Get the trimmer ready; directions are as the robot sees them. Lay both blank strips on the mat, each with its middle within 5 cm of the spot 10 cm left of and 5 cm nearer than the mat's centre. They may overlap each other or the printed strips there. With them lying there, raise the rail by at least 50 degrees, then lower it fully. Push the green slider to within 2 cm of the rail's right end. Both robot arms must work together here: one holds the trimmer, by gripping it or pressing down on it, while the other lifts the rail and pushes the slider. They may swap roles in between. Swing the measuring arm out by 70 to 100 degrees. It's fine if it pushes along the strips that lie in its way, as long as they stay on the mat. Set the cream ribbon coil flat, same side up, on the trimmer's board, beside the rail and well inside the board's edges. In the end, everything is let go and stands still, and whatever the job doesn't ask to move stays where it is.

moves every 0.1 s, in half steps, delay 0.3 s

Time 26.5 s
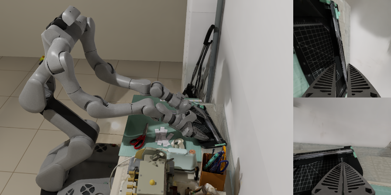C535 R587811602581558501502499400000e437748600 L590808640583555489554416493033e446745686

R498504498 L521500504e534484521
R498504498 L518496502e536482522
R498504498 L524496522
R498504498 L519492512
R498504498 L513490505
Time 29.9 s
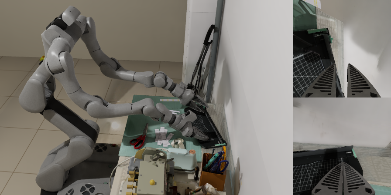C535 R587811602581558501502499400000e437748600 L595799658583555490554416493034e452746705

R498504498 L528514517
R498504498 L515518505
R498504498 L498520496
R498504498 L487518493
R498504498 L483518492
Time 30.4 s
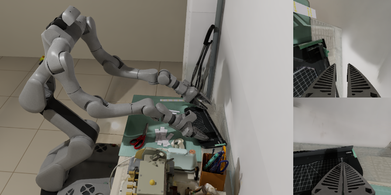C535 R587811602581558501502499400000e437748600 L600801664583554490554416492034e454744708

R498504498 L481516490
R498504498 L481518492
R498504498 L483518494
R498504498 L489508495
R498504498 L493508495
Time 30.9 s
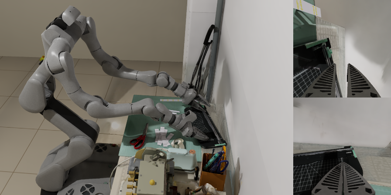C535 R587811602581558501502499400000e437748600 L597805663583555490554416493034e453745708

R498504498 L494508497
R498504498 L494510497
R498504498 L492512497
R498504498 L494510497
R498504498 L494510497
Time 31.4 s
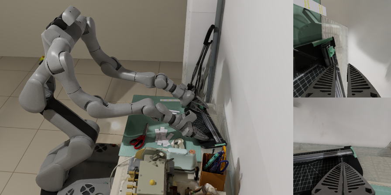C535 R587811602581558501502499400000e437748600 L595807662583555490554416493034e451747708

R498504498 L496508496
R498504498 L496508496
R498504498 L498506498
R498504498 L498506498
R498504498 L498506496
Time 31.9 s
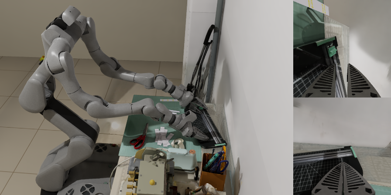C535 R587811602581558501502499400000e437748600 L595808662583554490554416493034e450747708

R498504498 L498506496
R498504498 L498504498
R498504498 L498504498
R498504498 L498506498
R498504498 L498504498
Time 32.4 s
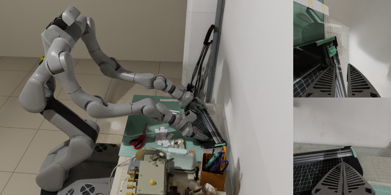C535 R587811602581558501502499400000e437748600 L595808662584554490554416493034e449747709

R498504498 L498504498
R498504498 L498504498
R498504498 L498504498
R498504498 L498504498
R498504498 L498482500
R498504498 L496460500
R498504498 L497460528
R498504498 L494472555500502496500
R498504498 L489488569
R498504498 L485496572500504498500
R498504498 L491498549
R498504498 L492504543
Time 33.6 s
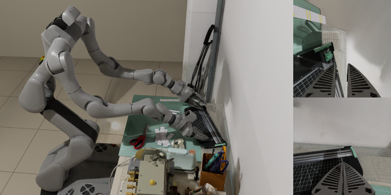C535 R587811602581558501502499400000e437748600 L592802672583554488554416493034e446749715

R498504498 L491504547498504498500
R498504498 L496514535
R498504498 L499524512e490506499
R498504498 L500520498e493506489
R498504498 L499510494
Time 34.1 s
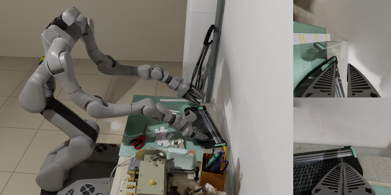C535 R587811602581558501502499400000e437748600 L591804683584553487553415492034e441750722

R498504498 L503502486
R498504498 L506498479502502498500
R498504498 L512494461500506498500
R498504498 L515492448500508498500
R498504498 L515490436500510498500
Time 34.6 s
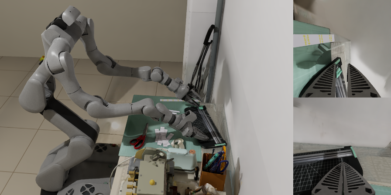C535 R587811602581558501502499400000e437748600 L590808680583554486553416491034e441751721

R498504498 L515490436500510498500
R498504498 L515490436500508498500
R498504498 L516490438500508498500
R498504498 L517490436500508498500
R498504498 L518490438500508498500
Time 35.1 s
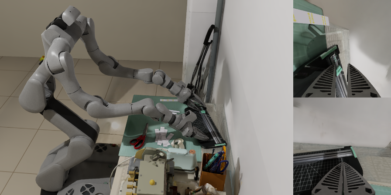C535 R587811602581558501502499400000e437748600 L593808666582554480552416487033e446749717

R498504498 L515490436498510498500
R498504498 L515490436498510498500
R498504498 L515490434500508498500
R498504498 L514490438500508498500
R498504498 L512490459
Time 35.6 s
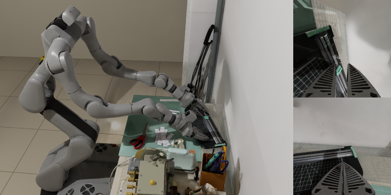C535 R587811602581558501502499400000e437748600 L596808652580554474551416484033e452745711

R498504500 L511490469
R498504500 L511490469
R498504498 L509490471
R498504498 L509490475
R498504498 L508490481
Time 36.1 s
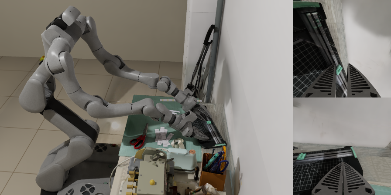C535 R587811602581558501502499400000e437748600 L598808641579554471550416482033e457742706

R498504500 L507490489
R498504500 L507492489
R498504498 L507492489
R498504498 L507492487
R498504498 L507490487
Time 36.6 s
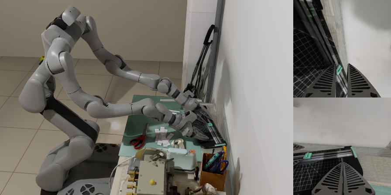C535 R587811602581558501502499400000e437748600 L598808637579554471550416482033e460740703

R498504500 L507490489
R498504500 L507492493
R498504498 L506492497
R498504498 L506492499
R498504498 L504492500
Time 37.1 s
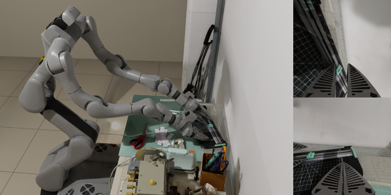C535 R587811602581558501502499400000e437748600 L599808635579554471550416482033e461739701

R498504500 L504492500
R498504500 L504494500
R498504498 L502494500
R498504498 L502496500
R498504498
R498504500
R498504500
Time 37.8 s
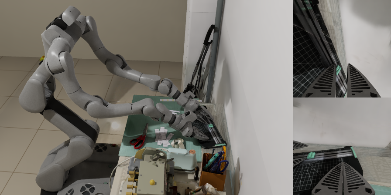C535 R587811602581558501502499400000e437748600 L600807635580553471550415482033e460739701

R498504498
R498504498
R498486500 L492492517
R498466502 L483484534
R504462518500496500500 L467492552
R507466533502494498500 L456502559500502502500
R509476527 L466508542
R512478537502496496500 L464510538
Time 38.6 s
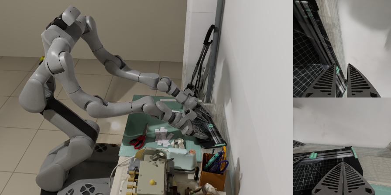C535 R586809603580560502503498400000e437748600 L597803640580552471549415482033e456742705

R514482553501494494500 L454506545500504502500
R515482547501494494500 L458510545
R515480547501494494500 L459512547500504504500
R518478556499492494500 L453510551
R516478543499494494500 L462508538
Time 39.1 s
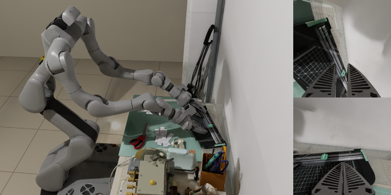C535 R586807614580559507509500400000e437747602 L588804651579553471550415480033e446749715

R517476545501494494500 L477522514
R516478557501492492500 L488528503
R514480543499496494500 L492522503
R515482533499496494500 L494516501
R516480537499496494500 L498514500
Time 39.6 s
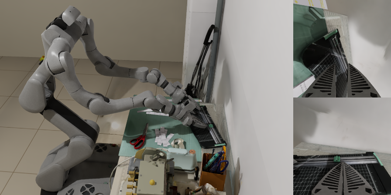C535 R588806627581557513516500401000e438746605 L582806659579554470550416480033e439752721

R516480535501496494500 L498514498
R515480525502496496500 L498510498
R518488514 L496508498
R521494510 L496508496
R521494508 L494510497
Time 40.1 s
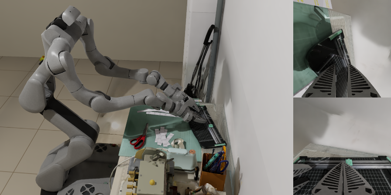C535 R589806635582555516520500402000e439745608 L582809659578554470550416480033e439752721

R519488504 L494510497
R516488500 L496508496
R516490500 L496506496
R516492500 L494506497
R518490500 L494508497
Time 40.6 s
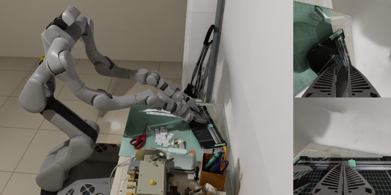C535 R591808637582556517520500402000e441743609 L582810659579554470550416480033e438752721

R518490500 L494506497
R516488500 L494506497
R514484501 L496506498
R512482501 L496506498
R510484501 L496506498
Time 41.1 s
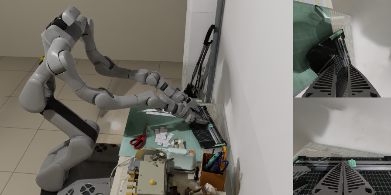C535 R592810637581556516520500402000e443742610 L582810659579554470550416480033e438752721

R510484499 L496506498
R510484499 L496506498
R508488499 L496506498
R506492499 L496506498
R502496498 L496506498
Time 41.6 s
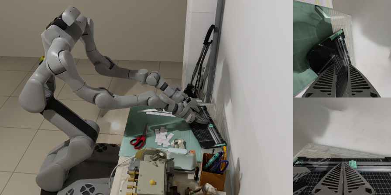C535 R593809637582555517520500402000e443741610 L582810659579554470550416480033e438752721

R500498498 L496506498
L496506498
R498504498 L496506498
R498504498 L496506498
R498504498 L496506498
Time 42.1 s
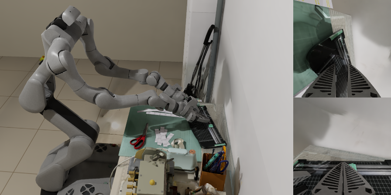C535 R594807637583554517520500402000e444741610 L582810659579554470550416480033e438752721

R498504498 L496506498
R498504500 L496506498
L496506498
L496506498
L496506498
L496506498
R502504498 L496506498
R503508494 L496506498
R507500487500502498500 L496506498
R510492481 L496506498
R512494463500506498500 L496506498
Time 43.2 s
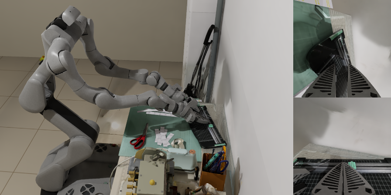C535 R593809637582555516520500402000e444741610 L582810659579554470550416480033e438752721

R515494448500508498500 L496506498
R514494442500508498500 L496506500
R514494440500508498500 L496506500
R514492440502510500500 L496504500
R516494440502510500500 L498504502
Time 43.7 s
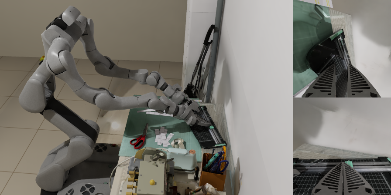C535 R595809629583554513516499401000e444741608 L582810659579554469550416480033e438752721

R514494444502508500500 L498504502
R514492444502508498500 L498504502
R514494444502508498500 L498504502
R514494444502508500500 L498504502
R514494442500508500500 L498504502
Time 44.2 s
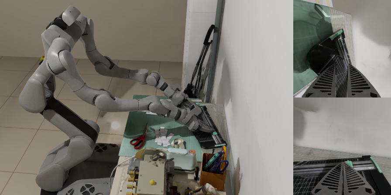C535 R598809614584554506508499400000e446741605 L581810659578554469550416480033e438752721

R514492442500508500500 L498504502
R513492454502508498500 L498504502
R510492465502506498500 L498504502
R508494481 L498504504
R507494487 L498504504
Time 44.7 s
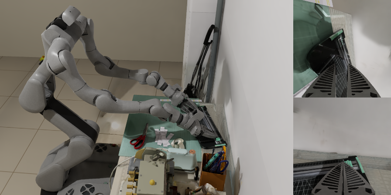C535 R600809602584554501503498400000e448740602 L581810659578554469550416480033e438752721

R490482503 L498504504
R474470517 L498504504
R454484539503496506500 L498504504
R445502550501490510500 L498504504
R445506554499488512500 L498504504
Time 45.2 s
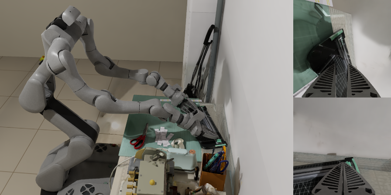C535 R599805603585553500502498400000e446741602 L581810658578554469550416480033e438752721

R465506534501492508500 L498504504
R467502536503492508500 L498504504
R455502547501488510500 L498504504
R446502560501486512500 L498504504
R464502538503492508500 L498504504
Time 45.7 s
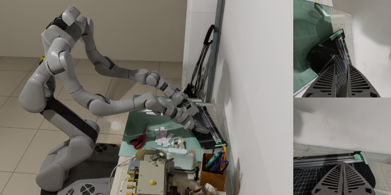C535 R587806612580560506509497400000e439747602 L581810658578554469550416480033e438752721

R464502540503492508500 L498504504
R457502547501490508500 L498504504
R457502549501488508500 L498504504
R466502538501490508500 L498504504
R479500526503494506500 L498504504
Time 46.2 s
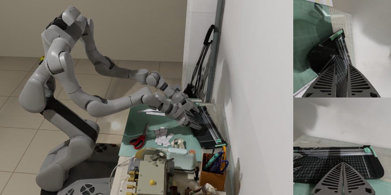C535 R577806622574566512518498402000e435749601 L581810658578554469550416480033e438752721

R484506522 L498504504
R486512522502496502500 L498504504
R486514522 L498504504
R492508517502498502500 L498504504
R493506513 L498504504
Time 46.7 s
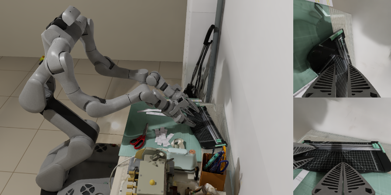C535 R570808628570569515523498403000e433750602 L581810658578554469550416480033e438752721

R497506510 L498504504
R499508508 L498504504
R501506508 L498504504
R501504506 L498504504
R499506506 L498504504
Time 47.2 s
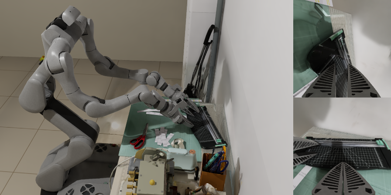C535 R569811629569570516524498403000e432750602 L581810658578554469550416480033e438752721

R499504506 L498504504
R499502506 L498504504
R498502504 L498504504
R498502504 L498504504
R498502504 L498504504
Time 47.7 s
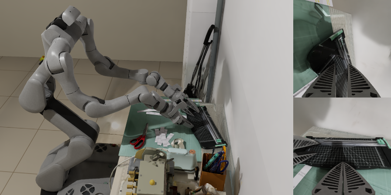C535 R569812629570570516523499403000e432750602 L581810658578554469550416480033e438752721

R498502504 L498504504
R498502504 L498504504
R498502504 L498504504
R498502504 L498504504
R498502504 L498504504
R498502504 L498504504
R498502504 L498504504
R498502504 L498504504
R498502504 L498504504
R496506504 L498504504
R496508504 L498504504
R492508505 L498504504
R488508503 L498504504
R482508504 L498504504
R478508502 L498504504
R474508503 L498504504
